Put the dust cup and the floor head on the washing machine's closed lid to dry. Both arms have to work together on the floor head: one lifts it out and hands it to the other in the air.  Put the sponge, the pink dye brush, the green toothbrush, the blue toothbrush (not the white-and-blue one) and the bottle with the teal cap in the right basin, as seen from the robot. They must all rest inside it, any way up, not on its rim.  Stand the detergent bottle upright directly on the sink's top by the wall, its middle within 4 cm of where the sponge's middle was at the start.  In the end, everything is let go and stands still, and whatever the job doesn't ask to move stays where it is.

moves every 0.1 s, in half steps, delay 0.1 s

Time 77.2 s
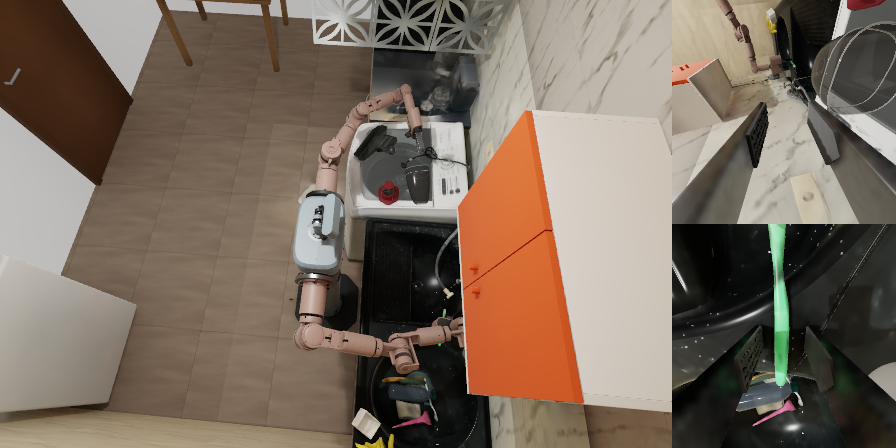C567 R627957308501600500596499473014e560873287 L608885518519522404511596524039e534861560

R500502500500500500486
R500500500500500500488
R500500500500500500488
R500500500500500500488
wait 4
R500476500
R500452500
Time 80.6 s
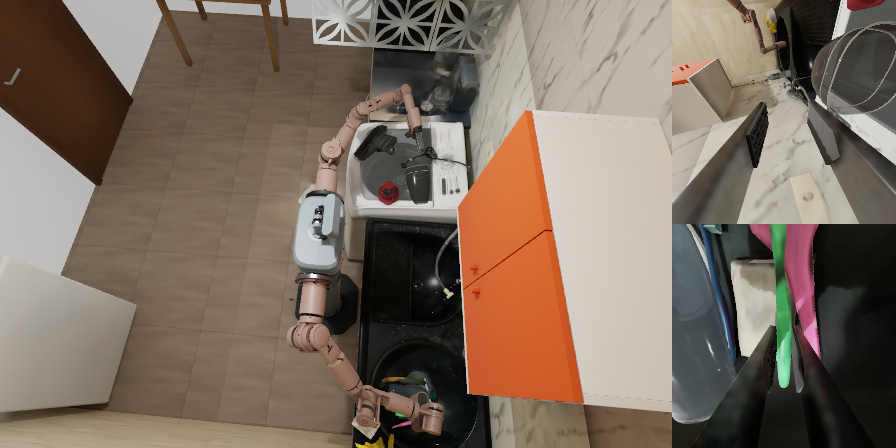C567 R586989217484597484493483402013e530897241 L608885518519522404511596524039e534861560

hold
R502500500500500500516
R502500500500500500516
R500500500500500500507
hold
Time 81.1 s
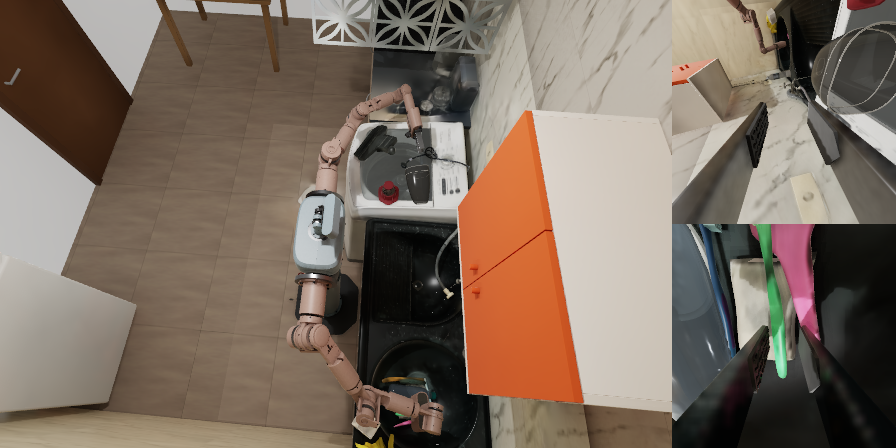C567 R586990217484597484493483402028e530897241 L608885518519522404511596524039e534861560

hold
hold
R500476500
R500452500
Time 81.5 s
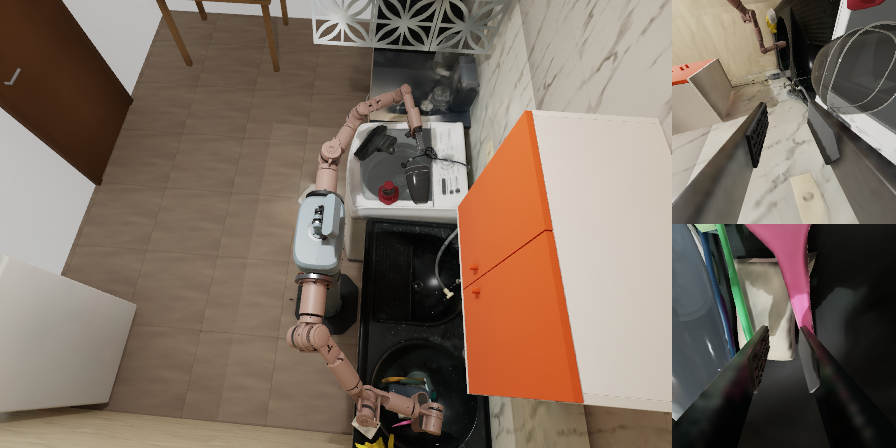C567 R585989217484597484494483402028e530896240 L608885518519522404511596524039e534861560

R500416498
R500388498
R502378496
R502378496
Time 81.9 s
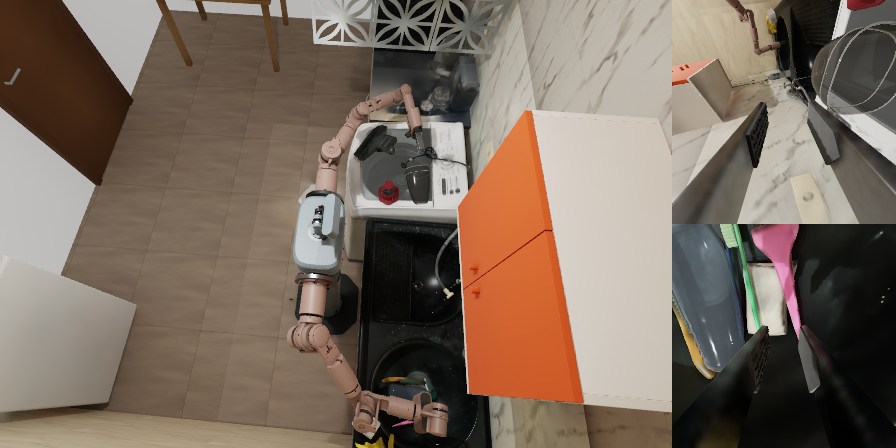C567 R585967218484597484494483402028e529891235 L608885518519522404511596524039e534861560

R502406496
R504432496
R502466500
R502490500
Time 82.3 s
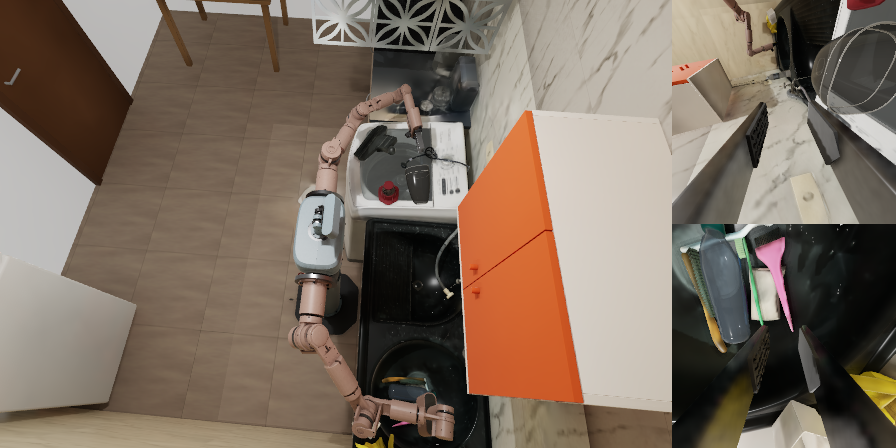C567 R586953217484597484494483402028e530885232 L608885518519522404511596524039e534861560

hold
hold
hold
hold
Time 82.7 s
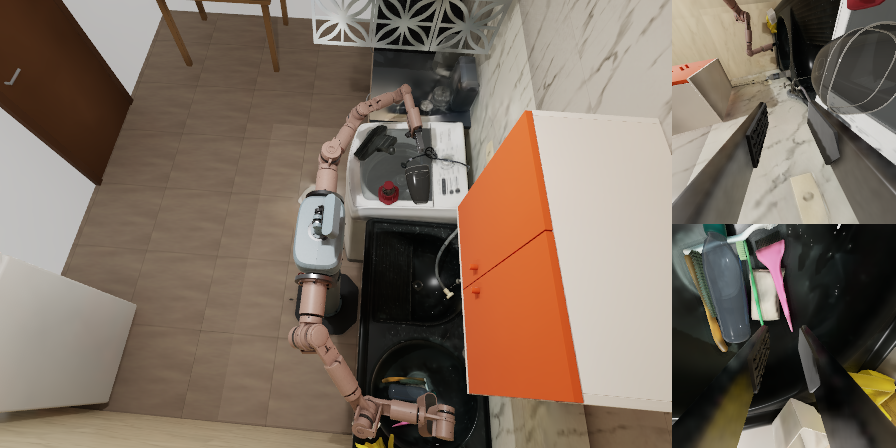C567 R586952217485597484494483402028e530884232 L608885518519522404511596524039e534861560

hold
hold
hold
hold
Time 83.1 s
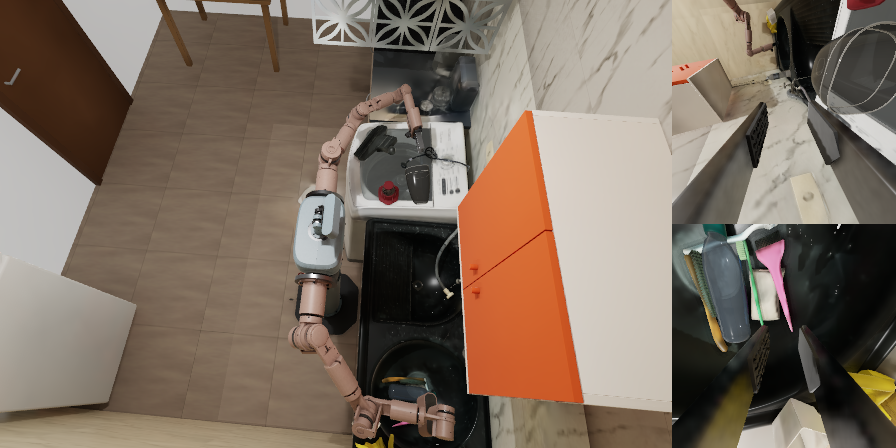C567 R586952217485597484494483402028e530884232 L608885518519522404511596524039e534861560

hold
hold
hold
hold
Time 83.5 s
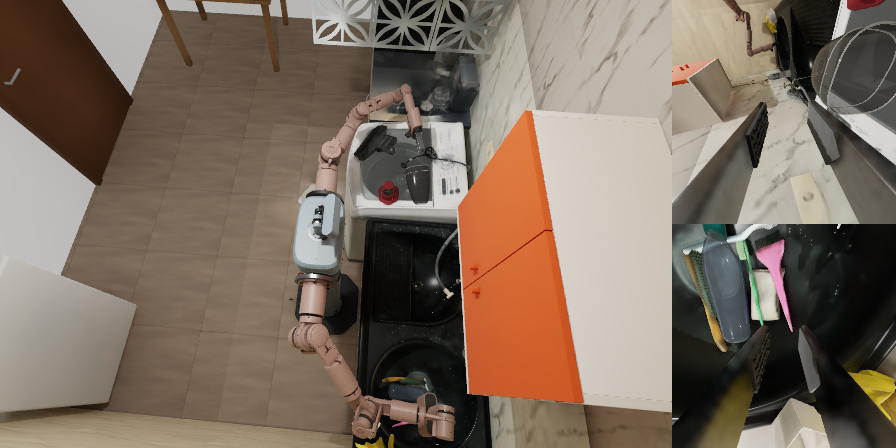C567 R586952217485597484494483402028e530884232 L608885518519522404511596524039e534861560

done
